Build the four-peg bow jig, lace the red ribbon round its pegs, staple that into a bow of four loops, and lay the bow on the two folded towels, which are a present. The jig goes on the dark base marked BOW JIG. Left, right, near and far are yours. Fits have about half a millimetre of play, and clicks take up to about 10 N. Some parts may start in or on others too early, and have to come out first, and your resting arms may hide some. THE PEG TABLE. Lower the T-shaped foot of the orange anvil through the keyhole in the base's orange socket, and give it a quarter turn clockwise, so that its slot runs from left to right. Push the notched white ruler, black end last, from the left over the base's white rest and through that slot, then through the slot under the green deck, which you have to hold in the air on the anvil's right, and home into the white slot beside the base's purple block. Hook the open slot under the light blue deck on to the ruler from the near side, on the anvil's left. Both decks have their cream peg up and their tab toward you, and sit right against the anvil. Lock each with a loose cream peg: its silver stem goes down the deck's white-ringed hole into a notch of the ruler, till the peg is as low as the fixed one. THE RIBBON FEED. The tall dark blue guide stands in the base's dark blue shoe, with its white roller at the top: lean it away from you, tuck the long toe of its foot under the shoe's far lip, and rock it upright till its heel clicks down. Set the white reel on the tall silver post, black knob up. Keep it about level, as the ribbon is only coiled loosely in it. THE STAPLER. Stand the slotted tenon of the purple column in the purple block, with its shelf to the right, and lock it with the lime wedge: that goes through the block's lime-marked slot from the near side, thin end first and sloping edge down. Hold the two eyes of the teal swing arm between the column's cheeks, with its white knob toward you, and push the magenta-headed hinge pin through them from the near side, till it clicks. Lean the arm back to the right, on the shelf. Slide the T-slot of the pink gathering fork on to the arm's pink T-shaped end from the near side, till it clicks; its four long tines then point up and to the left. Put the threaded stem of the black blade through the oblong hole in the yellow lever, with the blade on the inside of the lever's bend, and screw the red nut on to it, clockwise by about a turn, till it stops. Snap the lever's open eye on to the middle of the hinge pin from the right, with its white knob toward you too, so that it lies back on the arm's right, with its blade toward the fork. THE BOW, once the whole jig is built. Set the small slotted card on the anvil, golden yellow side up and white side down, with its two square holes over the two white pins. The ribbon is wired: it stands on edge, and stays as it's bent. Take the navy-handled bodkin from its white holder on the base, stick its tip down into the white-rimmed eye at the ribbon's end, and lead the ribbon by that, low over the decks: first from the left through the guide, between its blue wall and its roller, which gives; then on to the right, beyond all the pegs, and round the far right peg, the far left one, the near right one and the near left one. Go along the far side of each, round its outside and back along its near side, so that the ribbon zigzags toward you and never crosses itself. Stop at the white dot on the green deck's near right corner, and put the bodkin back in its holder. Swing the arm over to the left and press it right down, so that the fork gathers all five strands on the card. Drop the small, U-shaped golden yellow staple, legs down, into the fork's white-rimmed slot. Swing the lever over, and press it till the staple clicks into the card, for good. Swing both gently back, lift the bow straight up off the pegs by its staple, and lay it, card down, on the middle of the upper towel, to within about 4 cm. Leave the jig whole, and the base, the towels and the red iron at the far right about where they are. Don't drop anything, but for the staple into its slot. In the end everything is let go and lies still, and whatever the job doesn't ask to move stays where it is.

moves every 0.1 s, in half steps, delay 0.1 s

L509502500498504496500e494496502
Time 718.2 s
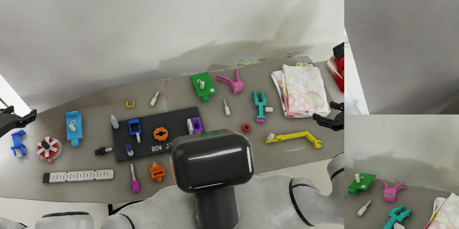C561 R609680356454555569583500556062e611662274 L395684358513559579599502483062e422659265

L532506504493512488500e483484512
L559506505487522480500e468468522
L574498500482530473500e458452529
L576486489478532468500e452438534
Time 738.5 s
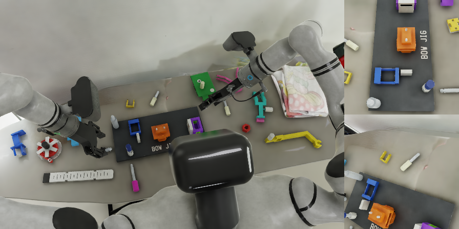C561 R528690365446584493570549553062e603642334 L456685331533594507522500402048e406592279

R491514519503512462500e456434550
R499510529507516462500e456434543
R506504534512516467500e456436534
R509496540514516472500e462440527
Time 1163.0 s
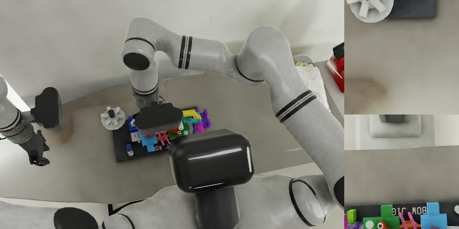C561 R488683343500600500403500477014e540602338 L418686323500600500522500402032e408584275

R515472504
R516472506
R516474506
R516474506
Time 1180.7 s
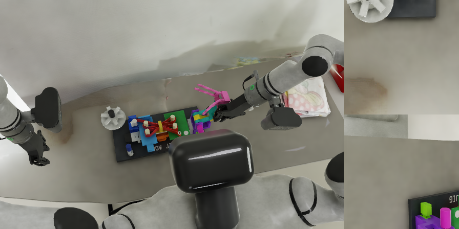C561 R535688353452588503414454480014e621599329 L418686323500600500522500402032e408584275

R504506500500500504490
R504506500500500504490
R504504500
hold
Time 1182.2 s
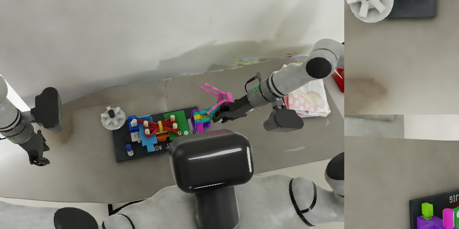C561 R536689353450586503415451481024e623601327 L418686323500600500522500402032e408584275

R518476501
R513482501
R513482501
R515478500
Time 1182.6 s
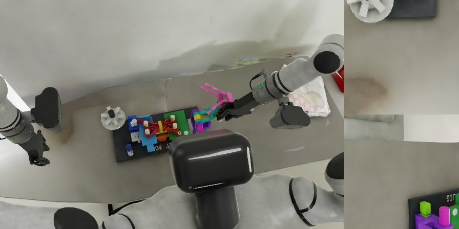C561 R538685353449586503415451481024e625598325 L418686323500600500522500402032e408584275

R518476501
R513482501
R507492501
hold
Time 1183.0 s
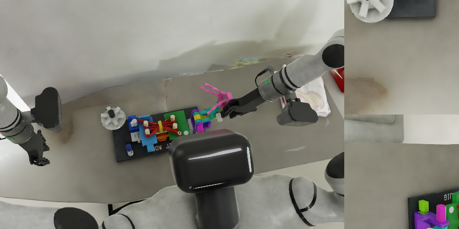C561 R540681353449586503415451481024e626595322 L418686323500600500522500402032e408584275

hold
hold
R512488497495506498500e501488493
R531460486485522491500e502464480
R543438479481534486500e501444467
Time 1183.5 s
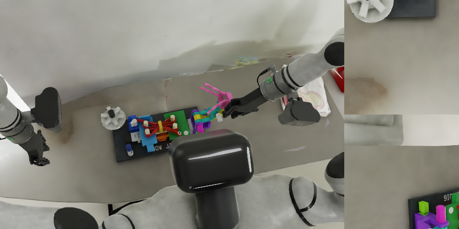C561 R542679352451587502414451487024e626593321 L418686323500600500522500402032e408584275

R537448480486524489500e498450470
R520476491493510494500e498476486
R506494499
hold
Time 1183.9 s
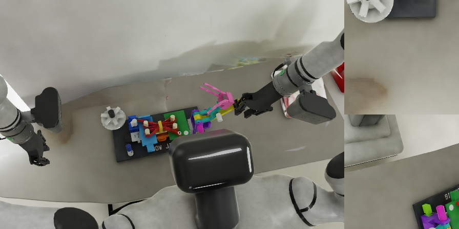C561 R548671348456590501410456503024e626586316 L418686323500600500522500402032e408584275

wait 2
R497496503500502500500e497500503
R491492508497508499500e495502509
R480486515494516501500e491504519
R471480519490522502500e487508525
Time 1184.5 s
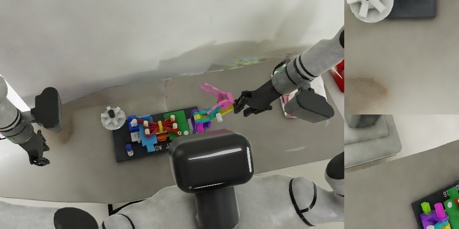C561 R547670350457590501410457509024e625586318 L418686323500600500522500402032e408584275

R466476521487526501500e481510532
R461472521486528502500e477508536
R459470520486530502500e474506535
R460472518486530502500e473506533
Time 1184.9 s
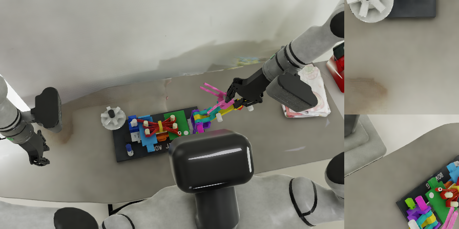C561 R540664354456590501415458532024e622588324 L418686323500600500522500402032e408584275

R460472513487526501500e472504532
R465476509489522500500e473502527
R472482506491516500500e477502523
R482488503494510501500e486502513
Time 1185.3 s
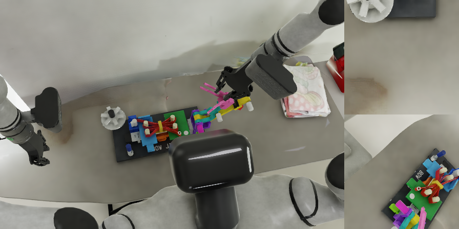C561 R533659357456590502424461552024e617588329 L418686323500600500522500402032e408584275

R492494501e493500505
hold
hold
hold
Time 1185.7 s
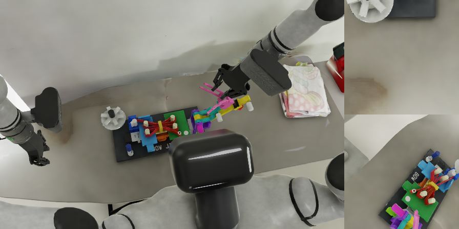C561 R532658357455589501426462555024e615589331 L418686323500600500522500402032e408584275

hold
R496502502e497500503
R487504501496506500500e488504512
R473508503488514498500e475508524
R460512502484518498500e462510534
R447516499481522497500e449512539
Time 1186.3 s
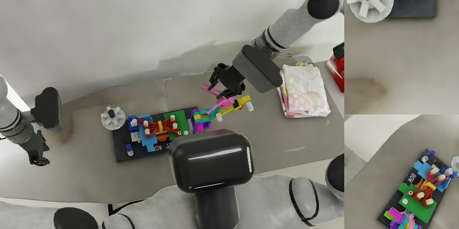C561 R529659358456590500429465561024e613589333 L418686323500600500522500402032e408584275

R441522495480526494500e438512542
R438528492478528490500e424510542
R436532488478528485500e413508540
R439536485481528482500e405506532
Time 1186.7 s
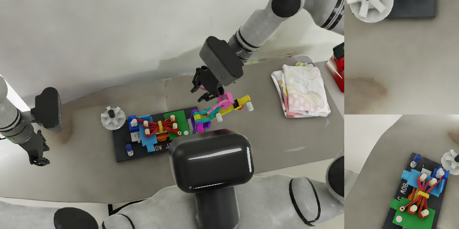C561 R517664358461592495445481581024e599591342 L418686323500600500522500402032e408584275

R442538482485528480500e404502524
R448540481490528478500e404502515
R455538482495526478500e407500508
R463534485498522479500e418500501
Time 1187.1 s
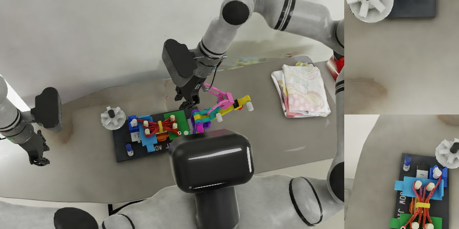C561 R506672355473596493464497593024e580592346 L418686323500600500522500402032e408584275

R474528490499520483500e431500497
R481520491501514487500e450500495
R489512494501508493500e470500496
R495506498e488500498
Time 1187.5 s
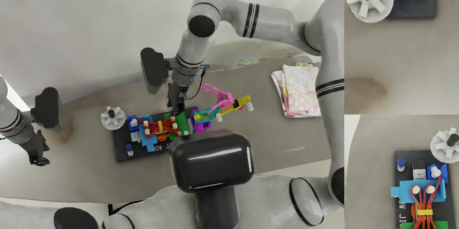C561 R502676354482598495477500597024e568592346 L418686323500600500522500402032e408584275

hold
hold
hold
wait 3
R495510498500500500514
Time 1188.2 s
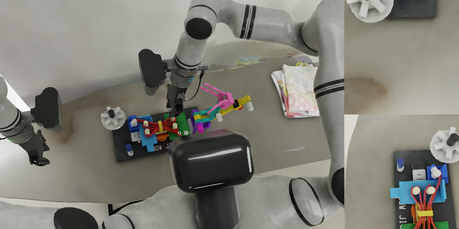C561 R501677353483598496478500598024e567592346 L418686323500600500522500402032e408584275

R488520497500500500514
R485526496499500498509
R485526496
R484526494
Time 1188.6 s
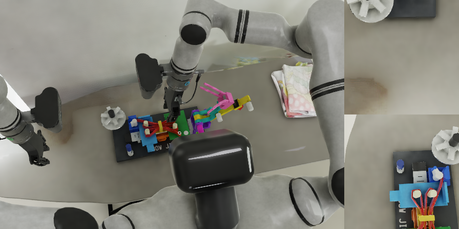C561 R499681353483599496478500598037e564594346 L418686323500600500522500402032e408584275

R485524496
R485522496
R488520497
R490516498
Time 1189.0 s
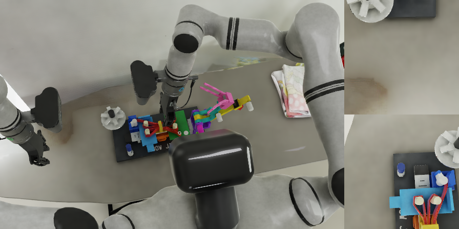C561 R496685352483599496478501597037e562596346 L418686323500600500522500402032e408584275

R493514499
R495514498
R495516498
R497516499
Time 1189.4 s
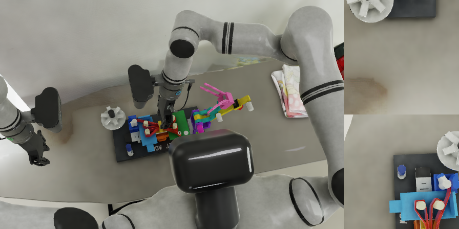C561 R494689352483599496477500597037e560598346 L418686323500600500522500402032e408584275

R497514499
R498512501
R498510501
R500510500
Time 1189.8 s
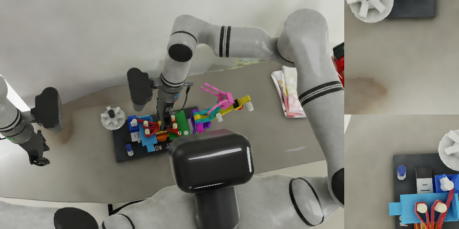C561 R494691351483599496477500597037e559600346 L418686323500600500522500402032e408584275

R499510498
R500510500
R500512500
R500512500
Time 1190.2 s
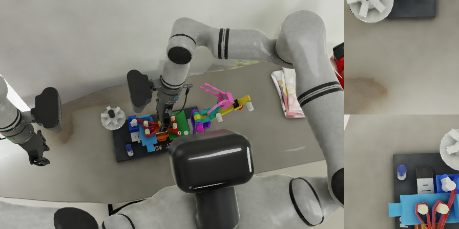C561 R493693351483599496477500597037e558601346 L418686323500600500522500402032e408584275

R499510498
R498510501
R498510501
R500510500
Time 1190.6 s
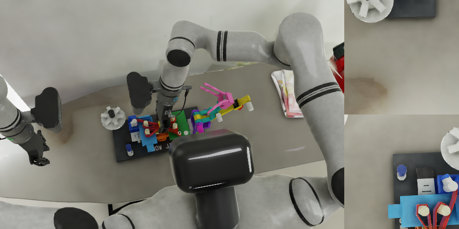C561 R493695351483599496478500597037e558602346 L418686323500600500522500402032e408584275

R500508500
R502504499
hold
R500502500500500500463
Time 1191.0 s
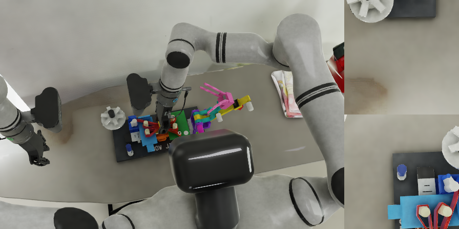C561 R493696351483599496477500597037e558603346 L418686323500600500522500402032e408584275

R501500502500500500463
R501500502500500500476
R503500501500500500477
R500500500500500500477
R500500500500500500477
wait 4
R500492500
R500484500
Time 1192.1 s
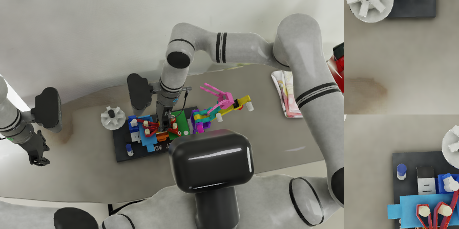C561 R493696351483599496478500597025e558602346 L418686323500600500522500402032e408584275

R500478500
R500476500
R500472500
R498468501
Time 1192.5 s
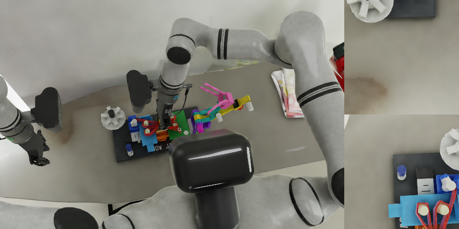C561 R493692351484599496478501597024e558600346 L418686323500600500522500402032e408584275

R498468501
R498468501
R498468501
R498468501
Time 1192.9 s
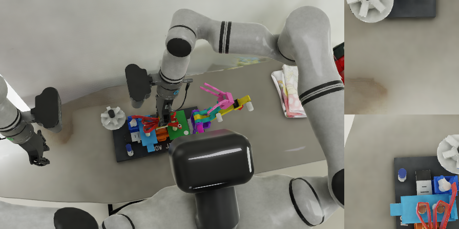C561 R493686351484599496477501597024e558597345 L418686323500600500522500402032e408584275

R498482501
R498492501
hold
hold
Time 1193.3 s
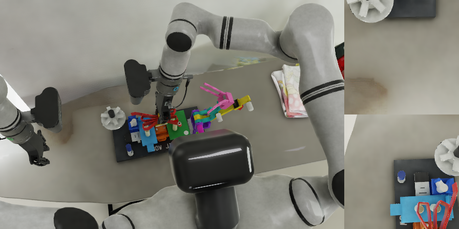C561 R493683351484599496478500597024e560595345 L418686323500600500522500402032e408584275

R501480513500506504490e514494503
R509436542496520515490e552486508
R532390578494536527490e592478510
R556364600496542530490e613474505
R570372592499538527490e605476496
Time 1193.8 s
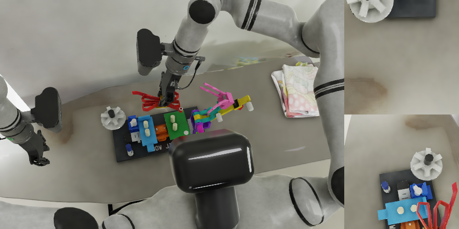C561 R495671358473596496490501599024e567593346 L418686323500600500522500402032e408584275

R557414560499526518490e573484492
R529466527499512507490e531492495
R509494505
hold
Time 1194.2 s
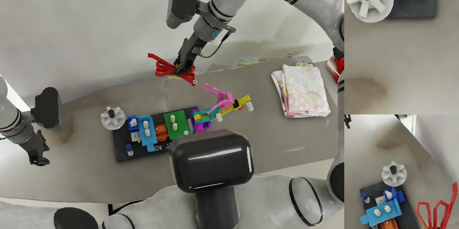C561 R505653371460592501508502600024e582590345 L418686323500600500522500402032e408584275

hold
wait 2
R543512525496514495490e521502498
R641538569486546489490e566510491
R728560589479570481490e602516480
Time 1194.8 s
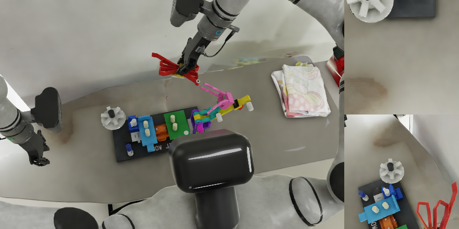C561 R511655375462592502516505599024e585590345 L418686323500600500522500402032e408584275

R710554562481560482490e588512477
R600524520492528492490e542506486
R520502502497506499490
hold
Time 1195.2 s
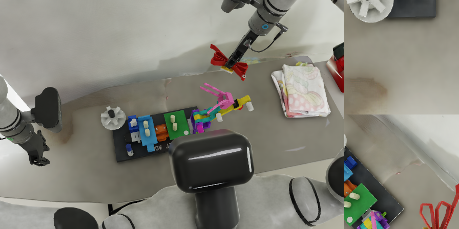C561 R542663385471596503546511588024e599592342 L418686323500600500522500402032e408584275

hold
hold
hold
R514508507500508500490e508504499
R557532530497526499490e529512492
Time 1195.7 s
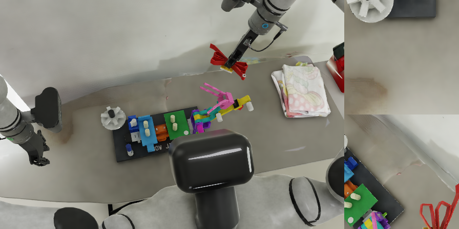C561 R542663385471596503547511588024e600593342 L418686323500600500522500402032e408584275

R620562555497550497490e551522482
R681588561497570493490e570528470
R726600548496580486490e578528459
R748600523497580482490e573524453
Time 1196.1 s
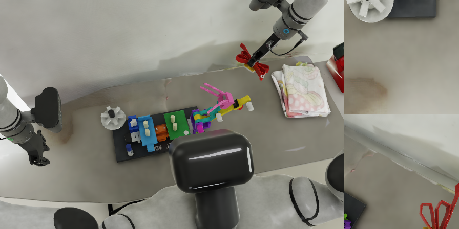C561 R562673394475596510571511570024e608596339 L418686323500600500522500402032e408584275

R739586499498570481490e564518452
R703564480499556483490e551512456
R630536478500536489490e531506471
R554514490500514496490e512502488
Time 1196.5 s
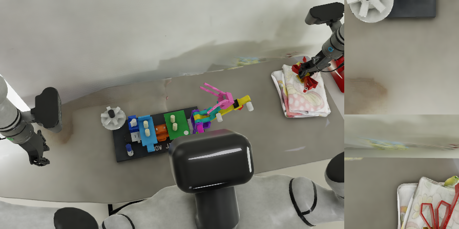C561 R611691394495599516597501524024e621600330 L418686323500600500522500402032e408584275

R511502500
hold
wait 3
R503506501
R503512501
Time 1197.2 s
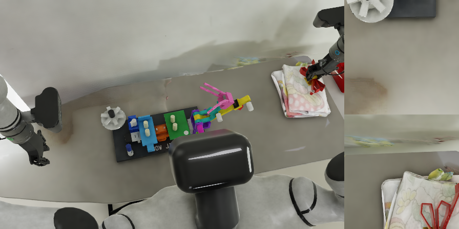C561 R615692394497599517598500521025e622600328 L418686323500600500522500402032e408584275

R502514499
R501512497
R502512499
R501512497
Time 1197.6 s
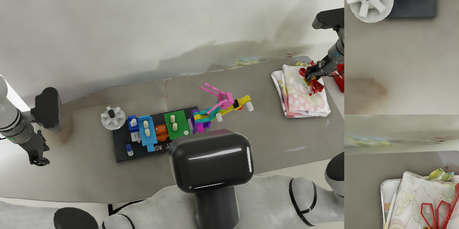C561 R615694394497598517598500521025e622601328 L418686323500600500522500402032e408584275

R502512499
R502512499
R502512499
R501512497
